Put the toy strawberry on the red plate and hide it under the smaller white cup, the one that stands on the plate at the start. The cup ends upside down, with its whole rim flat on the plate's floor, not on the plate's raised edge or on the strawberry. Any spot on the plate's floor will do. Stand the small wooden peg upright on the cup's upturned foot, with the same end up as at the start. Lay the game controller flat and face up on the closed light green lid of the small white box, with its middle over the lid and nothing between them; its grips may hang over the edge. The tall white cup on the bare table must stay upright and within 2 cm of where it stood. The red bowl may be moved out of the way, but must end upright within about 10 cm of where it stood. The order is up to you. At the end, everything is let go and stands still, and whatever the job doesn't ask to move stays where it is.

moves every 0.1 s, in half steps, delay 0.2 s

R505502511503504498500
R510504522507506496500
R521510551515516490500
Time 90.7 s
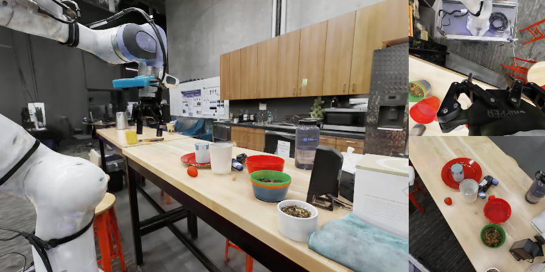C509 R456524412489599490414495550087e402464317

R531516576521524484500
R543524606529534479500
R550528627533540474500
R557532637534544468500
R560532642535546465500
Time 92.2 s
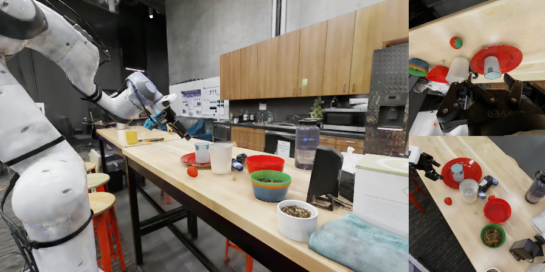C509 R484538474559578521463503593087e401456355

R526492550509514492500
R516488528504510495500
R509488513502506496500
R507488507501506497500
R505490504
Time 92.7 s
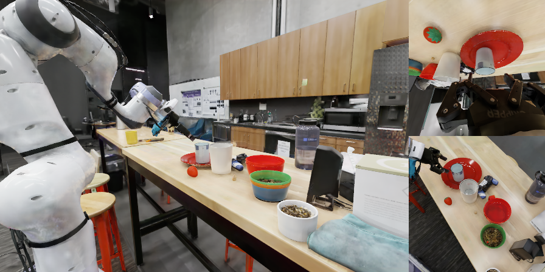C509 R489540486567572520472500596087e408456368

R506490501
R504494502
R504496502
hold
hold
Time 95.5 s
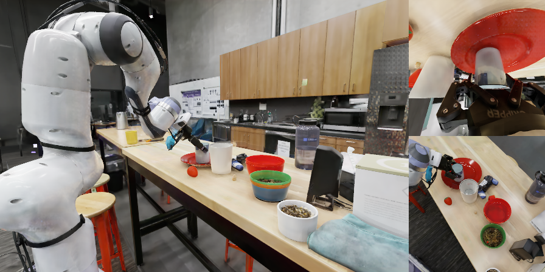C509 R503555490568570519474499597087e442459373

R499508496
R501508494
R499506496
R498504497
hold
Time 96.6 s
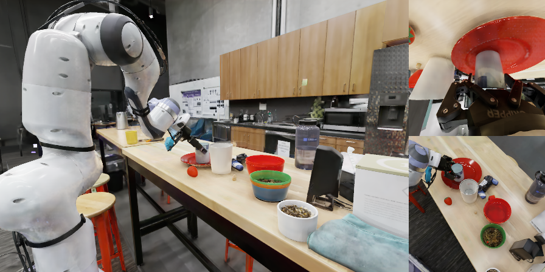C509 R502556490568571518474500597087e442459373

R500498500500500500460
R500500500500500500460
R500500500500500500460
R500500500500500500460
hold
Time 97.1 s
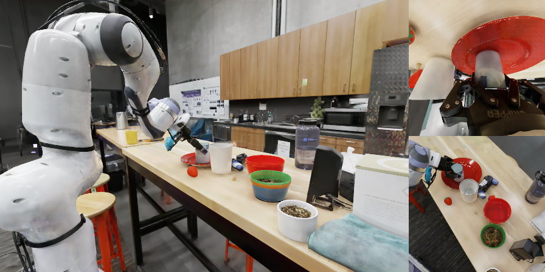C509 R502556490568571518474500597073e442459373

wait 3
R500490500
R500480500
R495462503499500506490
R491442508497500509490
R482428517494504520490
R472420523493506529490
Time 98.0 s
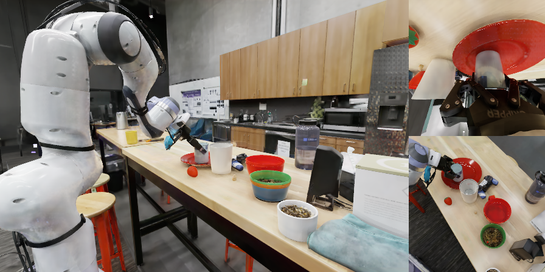C509 R500556489566573517476500597073e441458373

R459434529490508540490
R449452531487510549490
R439474535486512559490
R430490543487512568490
R429502549489512574490
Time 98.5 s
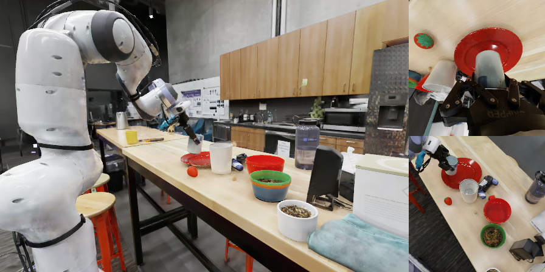C509 R492545493549587509483499598073e439458374

R432506549490512576490
R435508550493514577490
R435506550493514577490
R434504548495514575490
R435504547496514574490
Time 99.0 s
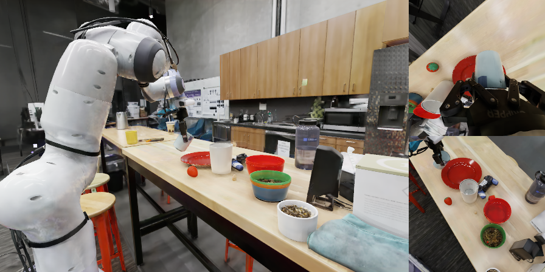C509 R476545500510599502492499600073e455466380

R439512545496516574490
R444520542498516573490
R447532540498518573490
R449540536500518572490
R455550534501518567490
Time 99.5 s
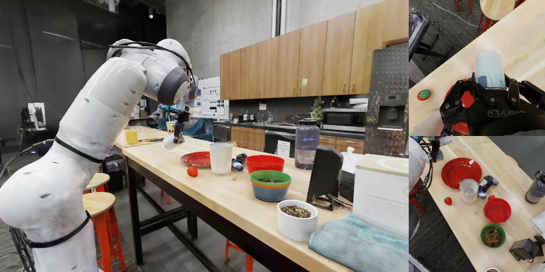C509 R462547507466594502501498600073e468477387

R463556534503518560490
R477560530505516547490
R485562522504512536490
R496552512503508522490
R503542505503506512490
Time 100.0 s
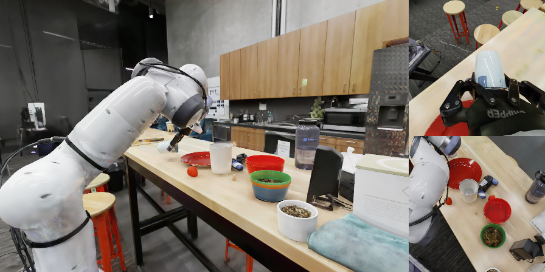C509 R452558513435576506510501599073e479490390

R507526503502504506490
R508514502
R510504501
R510504501
R510504501
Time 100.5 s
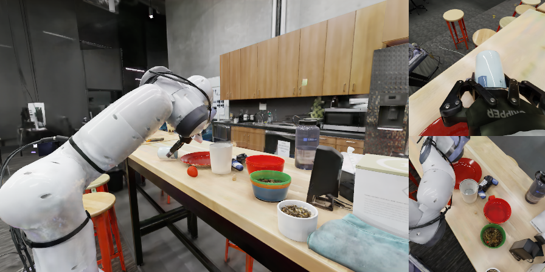C509 R451565514430571508512501599073e482495391

R510504501
R510504501
R509504499
R509504499
R506504498
R503504498
R501504497
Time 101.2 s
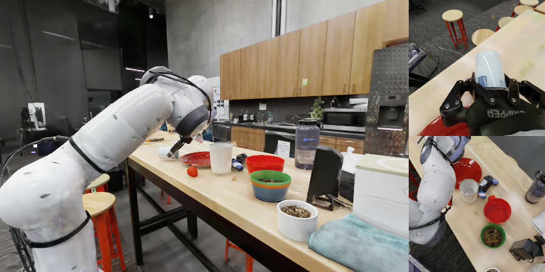C509 R452565514430571509513501599073e482496391

R501504497
R501504497
R501504497
R501504497
R501504497
R501504497
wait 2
R501504497500500500515
R501504497500500500515
R501504497500500500515
R500500500502500499509
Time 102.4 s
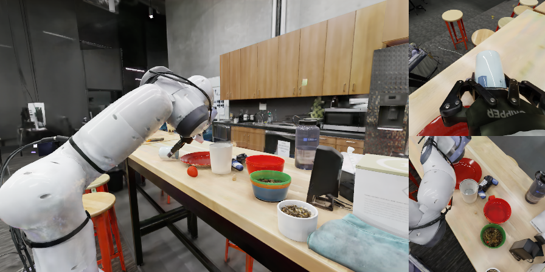C509 R452565514430571509513501599076e483496391

R499492506
R496488508
R494486506
R496488505
R499492503
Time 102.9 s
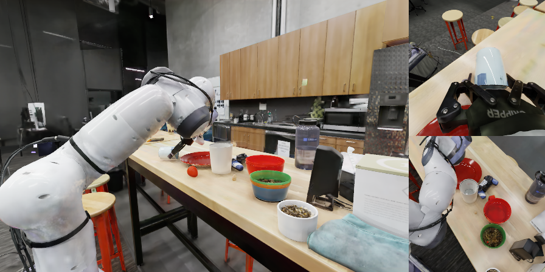C509 R452567513429570509513500599088e483496390

R501496502
hold
R507490500
R510480501
R523462495
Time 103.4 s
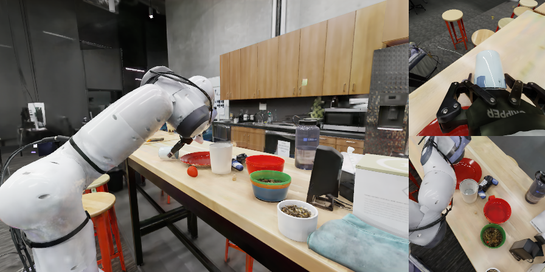C509 R452565514430570510513499599088e483495390

R534444487496502498500
R553434460493506490500
R571430437492510484500
R586446398487518473500
R590464364484524465500
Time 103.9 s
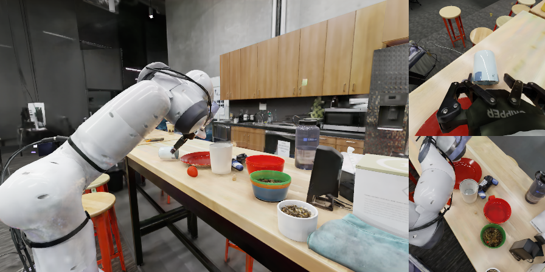C509 R458559514434574512515497599088e481491387

R584486332479530457500
R577504318477534450500
R570516308475536447500
R553512336478532452500
R544528356479526457500
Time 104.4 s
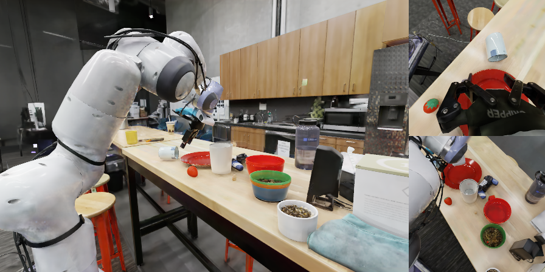C509 R476550493453587516528497596088e471473371

R533540394480518465500e361442486
R532548395478518467500e430472460
R525532414485516474500
R532506393487522470500
R526484390490522471500
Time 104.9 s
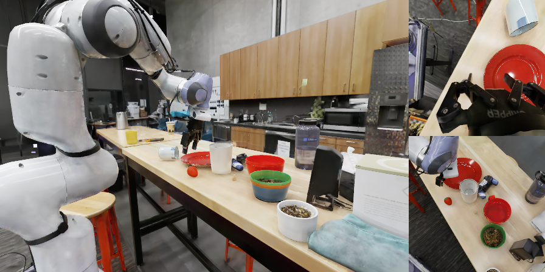C509 R483555469477597509541502591088e445457360

R515472387496524472500
R501464413501518480500
R492464433504514488500
R489466462506510494500
R490468481506506498500
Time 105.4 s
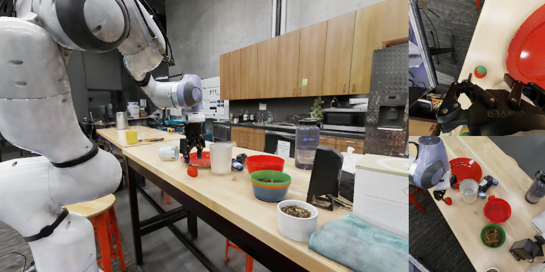C509 R489558449498600497552503585088e445457346

R493468493504504499500
R496468498
R497470499
R499470498
R499472498
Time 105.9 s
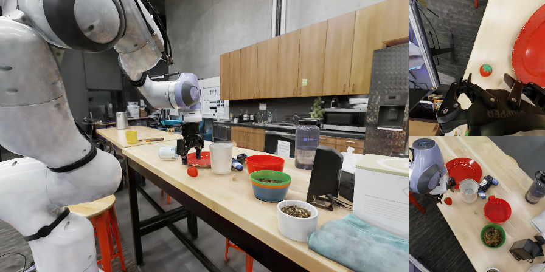C509 R488558445500600498554502584088e446458339

R502478499
R503484501
R503492501
hold
hold
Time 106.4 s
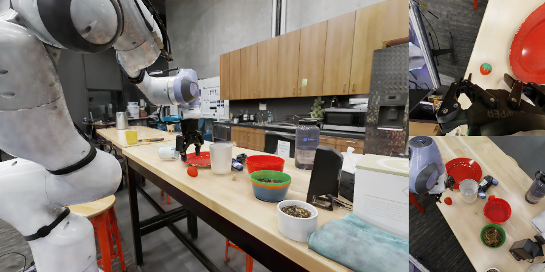C509 R488554445500600500555500583088e446458336

R501504502
R502504503
R502504503
R502504503
R502502503
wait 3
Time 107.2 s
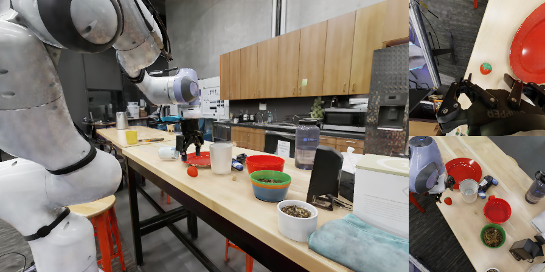C509 R488554445500600499555501583088e446458336

hold
hold
hold
R497508502501500502480
R497516502501500502480
R497538502501500502482
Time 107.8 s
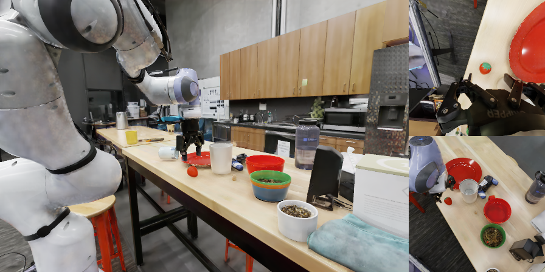C509 R488554445500600499555500583086e446458337

R497558502503500501493
R498574504
R498582504
R498570504
R498556504
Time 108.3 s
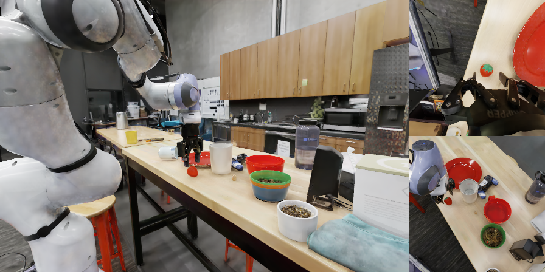C509 R488560445500600498556501583067e446458339

R497536507
R497524507
R496516508505498504500
R494512506505498504500
R494512506505498504500
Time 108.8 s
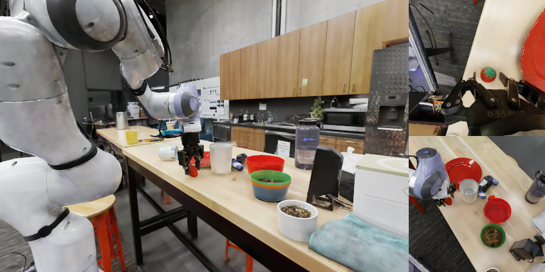C509 R488567444501600498556501583067e445457343

R494510506505498504500
R496510505505498504500
R497508502
R498504501
hold
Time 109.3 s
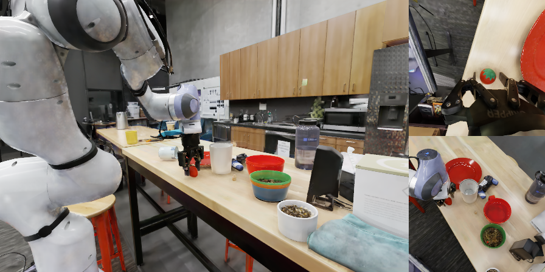C509 R488568445500600499556500583067e446457343

hold
hold
hold
hold
R499500498500500500460
R499500498500500500460
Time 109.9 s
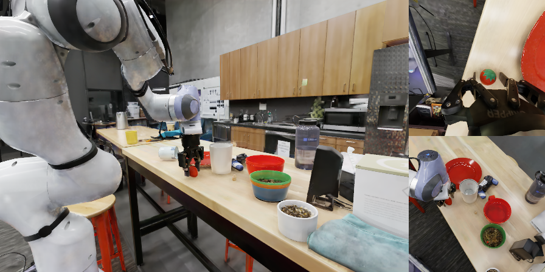C509 R488569445500600500555500583067e446457343

R499500498500500500460
R500500500500500500460
R500500500500500500460
R499500498499500498461
R499500498499500498462
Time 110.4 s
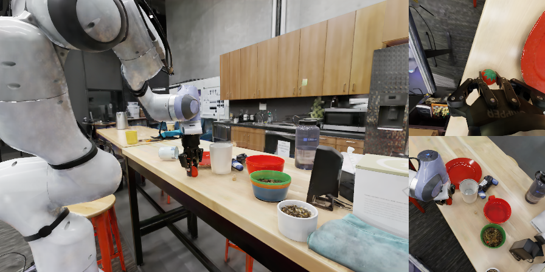C509 R488569445500600500555500583038e446457343

R499500498499500498462
hold
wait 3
R501490497
R503478498
R508452509500496500490
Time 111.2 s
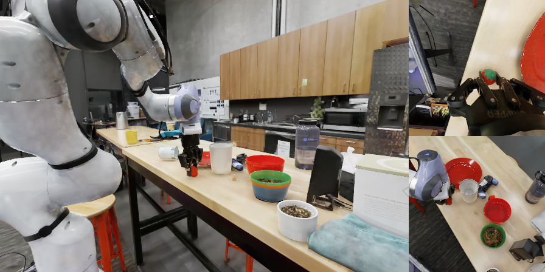C509 R487569446500600500555500583038e446457343

R512426518500494500490
R523406550498486501490
R529398577498478501490
R536416617497470502490
R548440646494464499490
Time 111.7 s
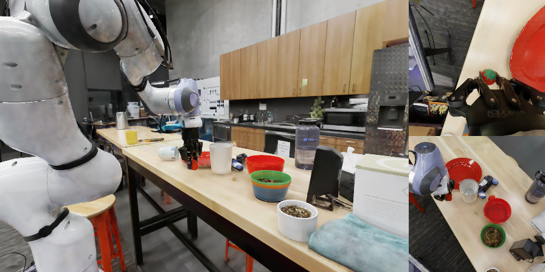C509 R488561450501600502551498586038e445457345

R556470643491466497490
R556484626488470489490
R562496639486466483490e345566770
R558522639486464483490e381594755
R561544640486464485490
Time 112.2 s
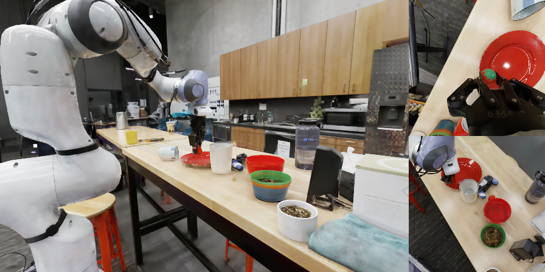C509 R492552473493600507534496594038e436457370

R555574610485468488490
R546586585486474493490
R534570552491484497490
R521546532496490501490
R512514521499494503490
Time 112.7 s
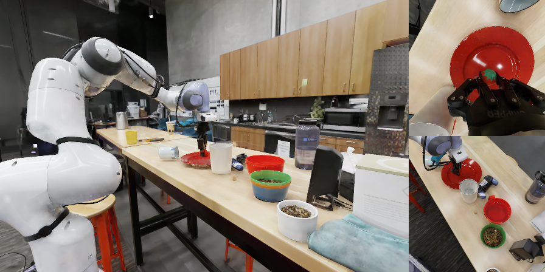C509 R499564493501600501517499599038e423471402

R505500516503496505490
R505500511502498506490
R504500509
R504500509
R501500509
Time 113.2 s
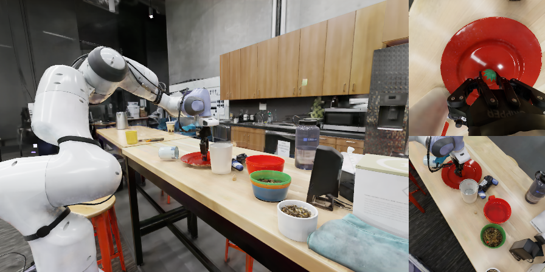C509 R501568495502600500514500599038e423475408

R501500509
R501500509
R501500509
R502500506
R501500504
